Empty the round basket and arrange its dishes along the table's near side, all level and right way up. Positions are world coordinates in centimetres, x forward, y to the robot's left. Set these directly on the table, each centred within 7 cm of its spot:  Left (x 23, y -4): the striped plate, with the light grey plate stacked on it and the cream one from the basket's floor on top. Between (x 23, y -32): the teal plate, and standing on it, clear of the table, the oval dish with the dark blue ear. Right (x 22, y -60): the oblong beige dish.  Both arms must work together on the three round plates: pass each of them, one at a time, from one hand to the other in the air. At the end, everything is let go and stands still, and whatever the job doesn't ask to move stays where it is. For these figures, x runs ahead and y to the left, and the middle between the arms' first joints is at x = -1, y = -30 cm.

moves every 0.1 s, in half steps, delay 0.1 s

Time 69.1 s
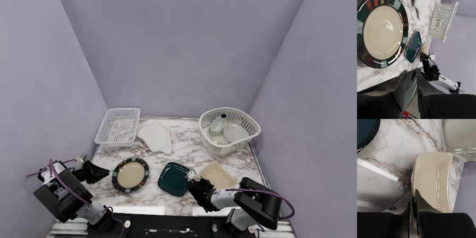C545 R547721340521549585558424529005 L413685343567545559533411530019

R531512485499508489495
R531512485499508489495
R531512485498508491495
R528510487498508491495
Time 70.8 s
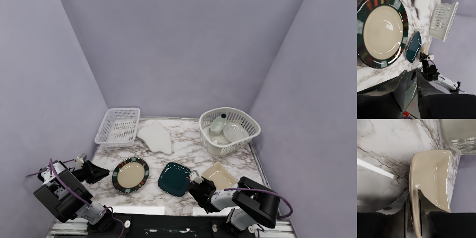C545 R552721338529546584555421525015 L413685343567545559533411530019

R492504500
R491492487
R490482475
R486470457
R480460448
R484430465504510509500
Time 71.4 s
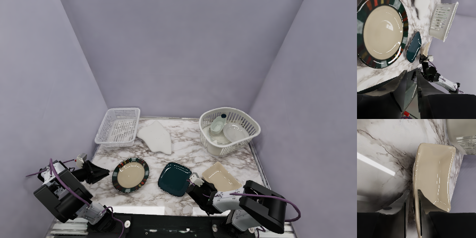C545 R551721333526552582554422532015 L413685343567545559533411530019

R494404484506520516500
R508382510504528524500
R515376522501530527500
R524370537497534526500
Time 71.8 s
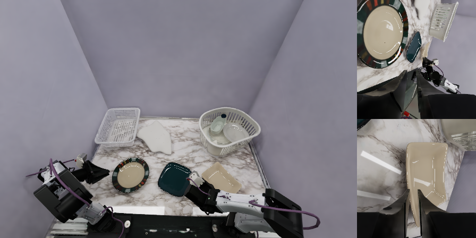C545 R549709330525556579563429530015 L413685343567545559533411530019

R522364545495534528500
R517360556495534530500
R515356564496534532500
R514362574498536532500
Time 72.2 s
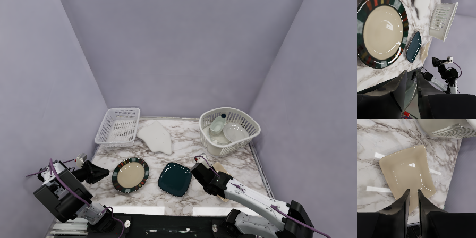C545 R552689337530564571579442519015 L413685343567545559533411530019

R512370583498536532500
R510384598500538531500
R510390608504538532500
R508414605510536527500
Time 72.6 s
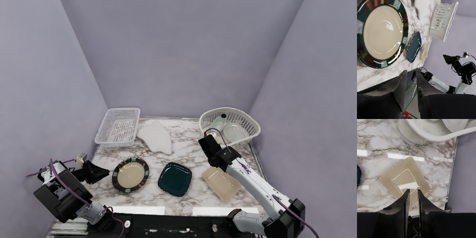C545 R555670351533572561590457502015 L413685343567545559533411530019

R506434598513532524500
R506448590514528518500
R502456573515522514500
R505460580519524513500
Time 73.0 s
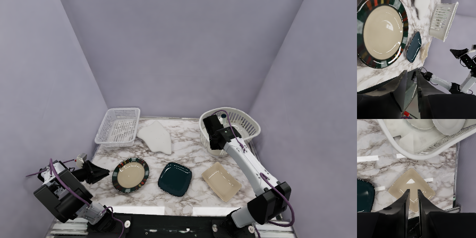C545 R556662365533576555594468488015 L413685343567545559533411530019

R509466587521526514500
R513468604523530514500
R511472594522524510500
R512482592522524510500
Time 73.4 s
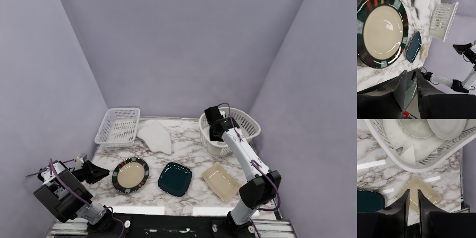C545 R558661376534578553594475476015 L413685343567545559533411530019

R512488592524526510500
R514488607528530513500
R513488594527526509500
R515496595529526509500
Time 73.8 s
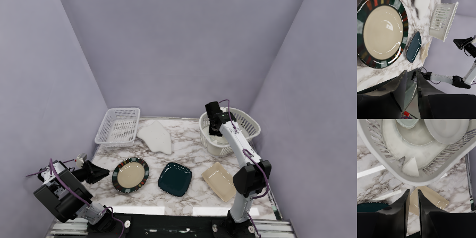C545 R559664386536579550592480466015 L413685343567545559533411530019

R517500597530526512500
R520502610534530513500
R516498601532526510500
R519506596531526510500
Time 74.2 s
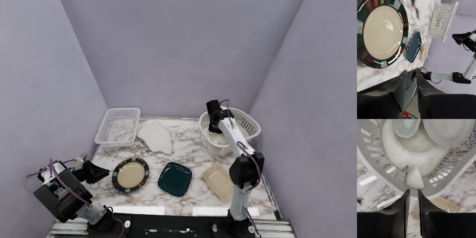C545 R562670395537580548588486455015 L413685343567545559533411530019

R520510594530528512500
R523514603531530514500
R520506592530526512500
R525516587528528511500
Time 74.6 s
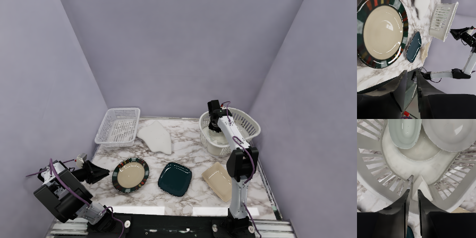C545 R565678404537581545583493444015 L413685343567545559533411530019

R526518585528530511500
R528522592530532514500
R523514582529526509500
R526518575526528511500
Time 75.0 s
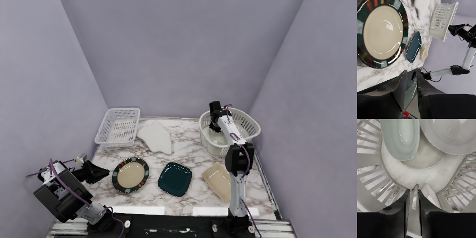C545 R568687411537583542575500434015 L413685343567545559533411530019

R525512570524526510500
R525508572527526509500
R524510568525524508500
R521504557521520505500
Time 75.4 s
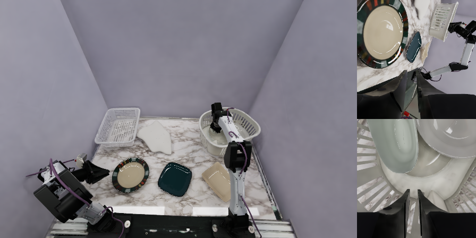C545 R572694416536585539567505426015 L413685343567545559533411530019

R517496554522518503500
R516488551523516500500
R515486547521514499500
R517486548519512499500
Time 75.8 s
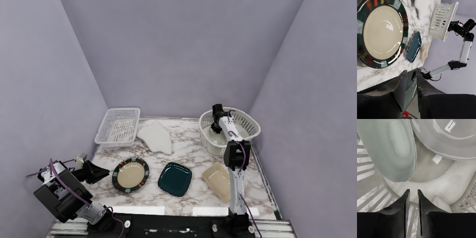C545 R573699419535586537561509421015 L413685343567545559533411530019

R517488548519512499500
R518490542517512498500
R518494535515512498500
R514488533516508496500
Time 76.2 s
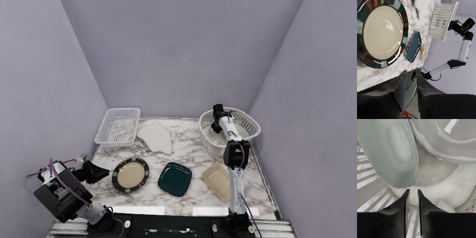C545 R574701421534587537558512419015 L413685343567545559533411530019

R513482532516506494500
R511478532516506494500
R511478530517506492500
R511476532517504492500
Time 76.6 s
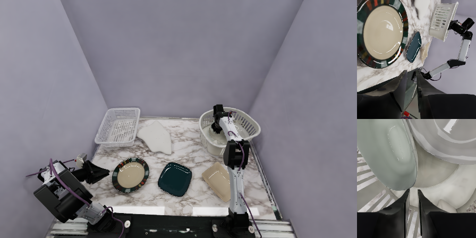C545 R575702422534587536556512418015 L413685343567545559533411530019

R511478530517504492500
R513478530515504491500
R512478528514504493500
R511480523512504493500
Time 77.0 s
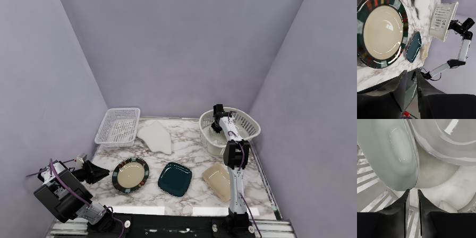C545 R575701423534586538556514418015 L413685343567545559533411530019

R507490512505502495500
hold
R503502497
R500506494
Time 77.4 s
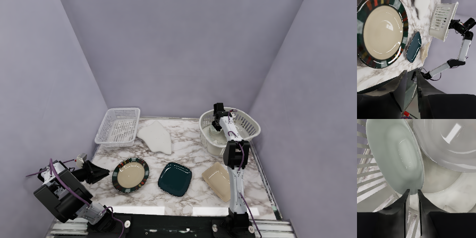C545 R576698426538582542555517418015 L413685343567545559533411530019

R498508493
R498508493
R498508493
R498506493
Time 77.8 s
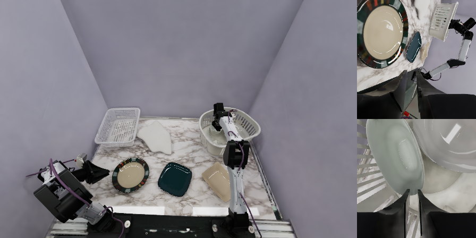C545 R576698426538582542555517418015 L413685343567545559533411530019

R498504493
R500502494
R499502496
hold
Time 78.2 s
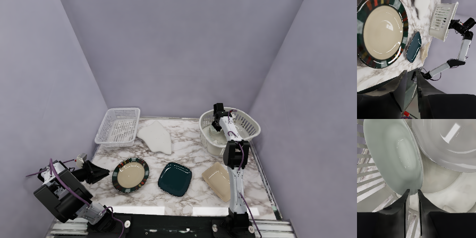C545 R576699426538583541555516418015 L413685343567545559533411530019

hold
hold
hold
R498500500500500502533
R498500500500500502533
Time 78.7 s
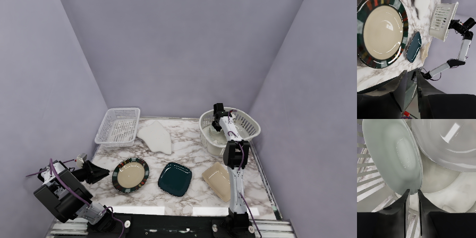C545 R576699425538583541555516418020 L413685343567545559533411530019

R498500500500500502524
hold
hold
hold
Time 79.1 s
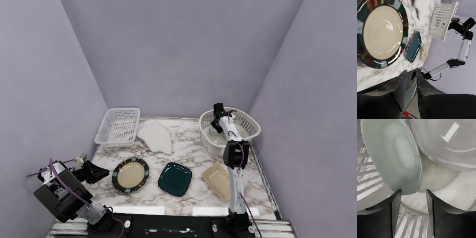C545 R576699425537583540555515418048 L413685343567545559533411530019

hold
R501510494498500500500
R504524484494500500500
R506528483494498500500
R508526485
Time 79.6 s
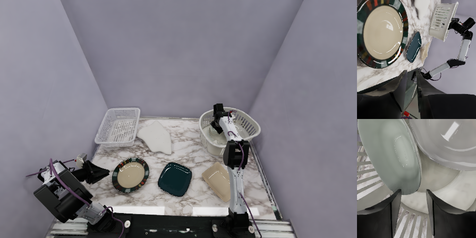C545 R576701424537585539555514418048 L413685343567545559533411530019

R512508501
R512496511506498500500
R511498513506498500500
R511506515506496500500
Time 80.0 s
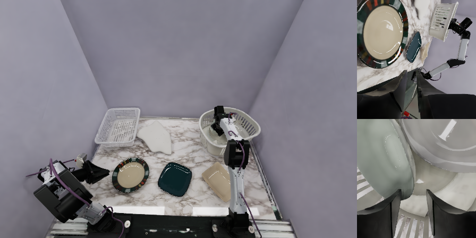C545 R578705423537586537554513417048 L413685343567545559533411530019

R512512517504496499500
R516520517
R517528515
R515528516
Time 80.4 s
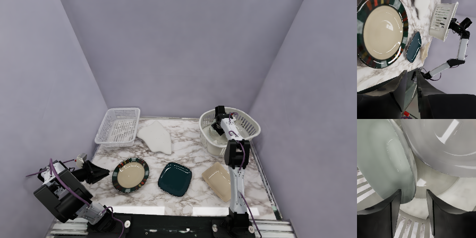C545 R579706425536585538554514417048 L413685343567545559533411530019

R511518515
R508512517505496497500
R510508517507496498500
R510512517505498497500
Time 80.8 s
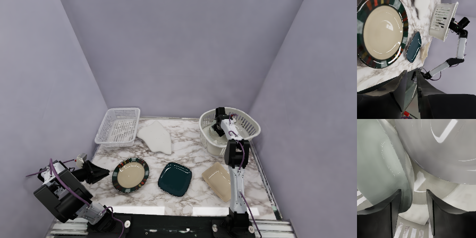C545 R581709425536585537554514417048 L413685343567545559533411530019

R509516513
R508516508
R504510507
R504502509
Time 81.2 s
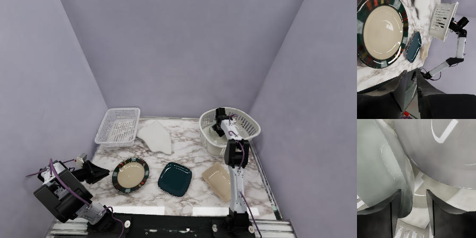C545 R581711426536585537554514417048 L413685343567545559533411530019

R504496509505496497500
R504496509505496497500
R504498507
R504500501
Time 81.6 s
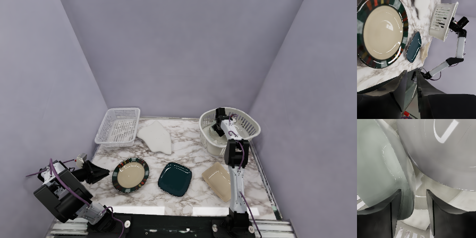C545 R581711427536585539555515418048 L413685343567545559533411530019

R503502497
R501502494
R501496496
R500492500
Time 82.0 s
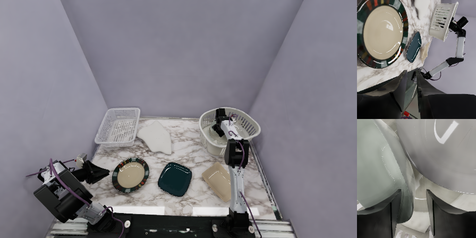C545 R582712427536584539556514418048 L413685343567545559533411530019

R500492500
R500492500
R500492500
R500492500
R500492500502502500460
R500492500502502500460
R500492500502502500463
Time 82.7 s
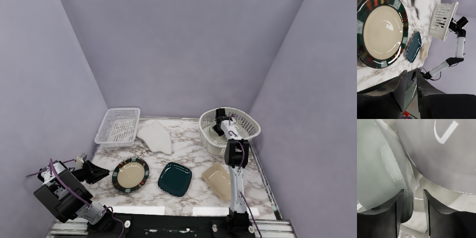C545 R582712427536584539556514418024 L413685343567545559533411530019

R497494497500500502488
R499494498500500500489
R499494498500500500489
R499494498
R499494498
R490478489500496502490
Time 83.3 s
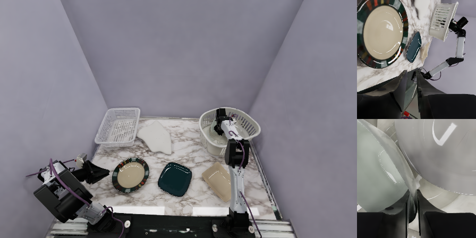C545 R583712427537584539555514418011 L413685343567545559533411530019

R483462479500492502490
R475446469500488502490
R467432467503484503490
R461408474508480502490
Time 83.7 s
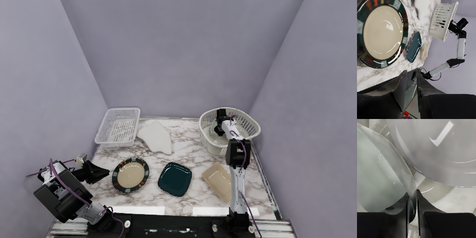C545 R582711422535587535557510418010 L413685343567545559533411530019

R453388480514478503490
R446364478517472504490
R444350469517468506490
R444344461515464506490
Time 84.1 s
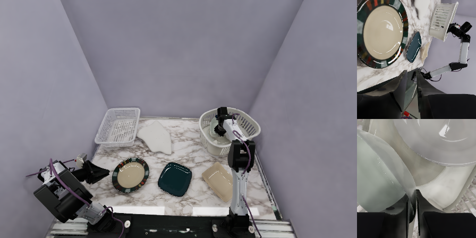C545 R578700414530588537563510423010 L413685343567545559533411530019

R445346457513462507490
R450370462511466507490
R454388470509470506490
R463418491511478505490
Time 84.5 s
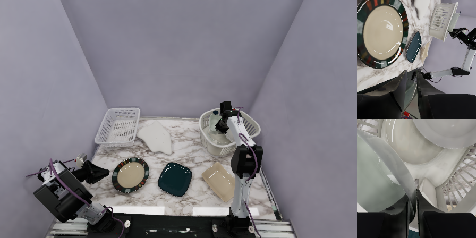C545 R572682406522589541573513433010 L413685343567545559533411530019

R471438507514484503490
R479450517516490502490
R482454522518492502490
R483452527520494503490
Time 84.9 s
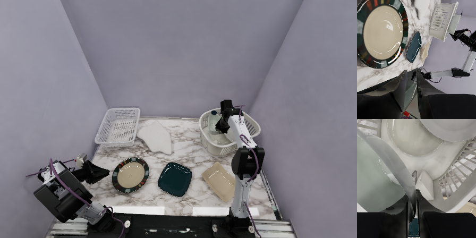C545 R571679402519590539576511437010 L413685343567545559533411530019

R482452529520494503490
R482452529520494503490
R488460524516496502490
R494476517512498501490
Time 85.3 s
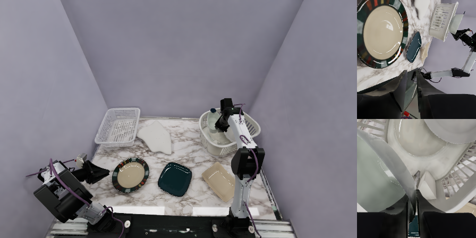C545 R569675404517588543578515439010 L413685343567545559533411530019

R499492510506500500490
R502502507
R503506503
R504508501
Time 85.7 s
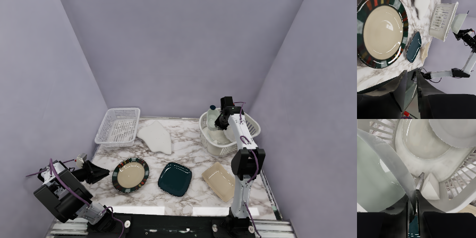C545 R568672405516586548578518441010 L413685343567545559533411530019

R502508499
R502508499
R502508499
R503508497
R503508497
R503508497
R502508499
R502506499
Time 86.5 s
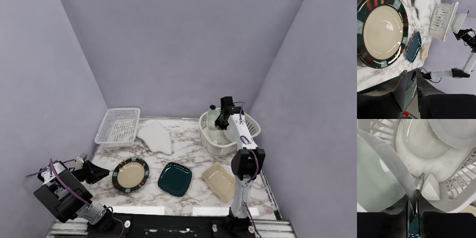C545 R568673406516586548578518441010 L413685343567545559533411530019

R502504499
R502504499
R491482485504500499490
R482458473509500496490
R465442452514498495490
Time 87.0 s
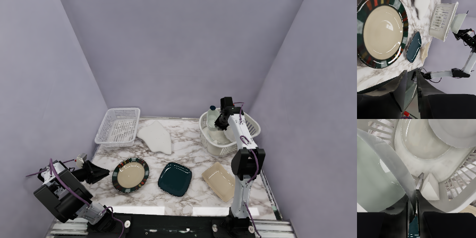C545 R568673405517587547578517440010 L413685343567545559533411530019

R449426442517496496490
R442426436519496499490
R458448461516498500490
R462474462512502501490
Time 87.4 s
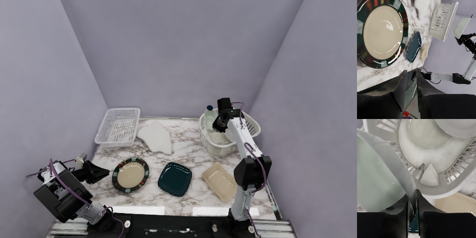C545 R561664395517583553582518446010 L413685343567545559533411530019

R461498459506502500490
R450510446
R455502458
R455496460505502503490
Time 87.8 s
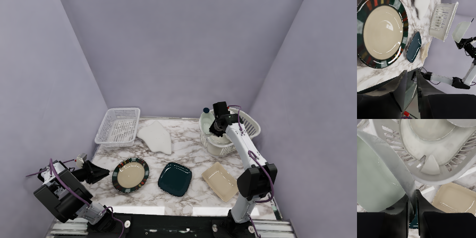C545 R554664386516582554584517448010 L413685343567545559533411530019

R459500457507502504490
R454514445504502501490
R459512457
R456514462501502502490
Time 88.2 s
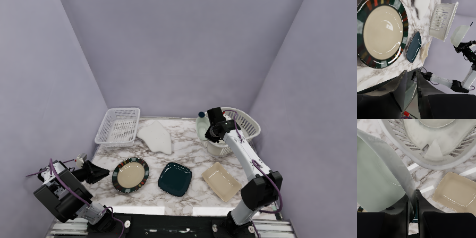C545 R547665377514582555586518452010 L413685343567545559533411530019

R458520463
R453530449500504502490
R463524460
R460522461500504502490
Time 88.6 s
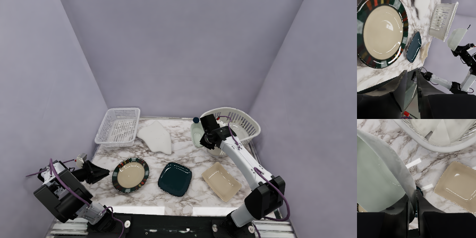C545 R539668368512583555587517455010 L413685343567545559533411530019

R462526464500506502490
R456540452496506499490
R464534462496504499490
R466536463496506501490
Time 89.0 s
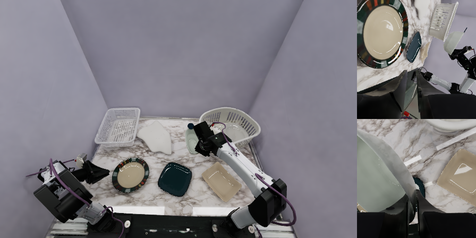C545 R532672361510583554589517457010 L413685343567545559533411530019

R468538463496508499490
R461548451494506499490
R466538463496506499490
R468542463494506500490
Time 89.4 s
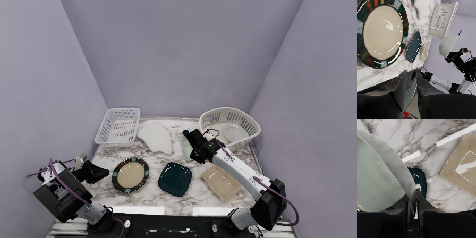C545 R526677353509585552590516459010 L413685343567545559533411530019

R470546465494508499490
R464556456492506498490
R470546464494506499490
R471552466492506498490
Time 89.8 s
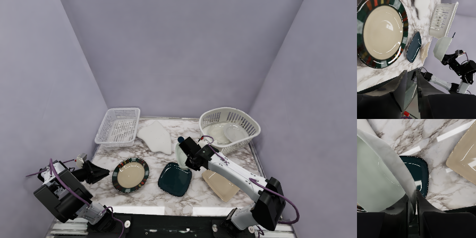C545 R519683346507587549591515461010 L413685343567545559533411530019

R471560468490506498490
R465574460486504497490
R471566468487504495490
R472576470483506494490
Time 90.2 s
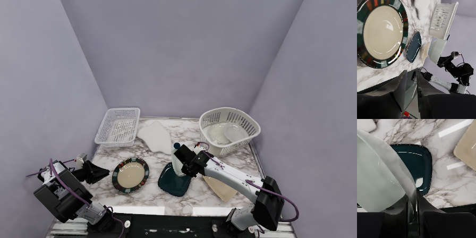C545 R514689340504588546591515462010 L413685343567545559533411530019

R474584471481506493490
R471592466479504495490
R479580468481502493490
R487574476483504494490
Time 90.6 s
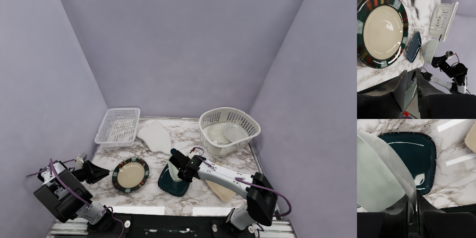C545 R510698336505591542591513462010 L413685343567545559533411530019

R492566483487504495490
R497564487489506493490
R501564486489504493490
R503560486490504491490
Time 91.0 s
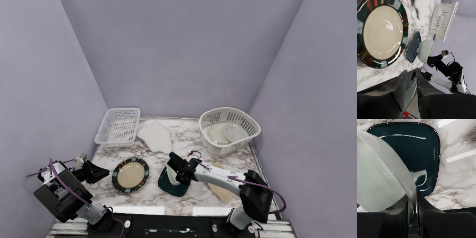C545 R508704335504592539591513461010 L413685343567545559533411530019

R505554489490504491490
R504544491492504492490
R505544489492504492490
R507546487490504491490
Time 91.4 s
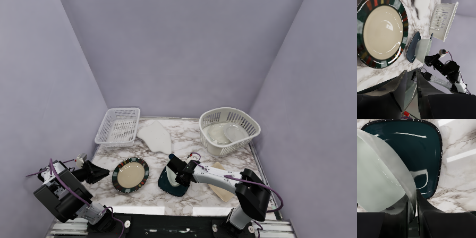C545 R507707335503592539591513461010 L413685343567545559533411530019

R509548488490504489490
R510550486490504489490
R512546486490504489490
R512538486490504489490
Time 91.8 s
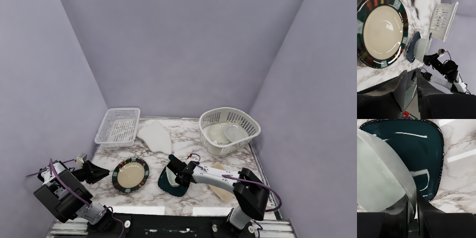C545 R507710335503592539591514461010 L413685343567545559533411530019

R509532488490502489490
R509532488490502489490
R512532486490502489490
R512532486490502489490
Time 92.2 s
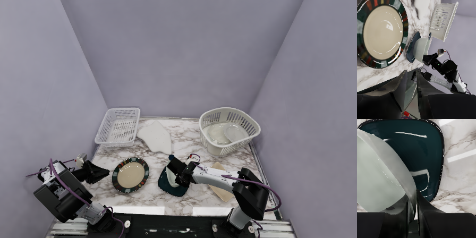C545 R507710335503592539591514461010 L413685343567545559533411530019

R512528486490502489490
R509518488494502492490
R508508492495502495490
R508504492
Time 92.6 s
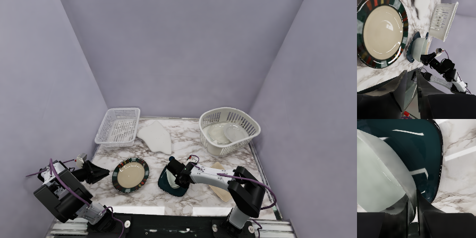C545 R507714334506593537591510460010 L413685343567545559533411530019

R510504494
R510504494
R510504494
R508504494
R507502496
R507502496
R505502495
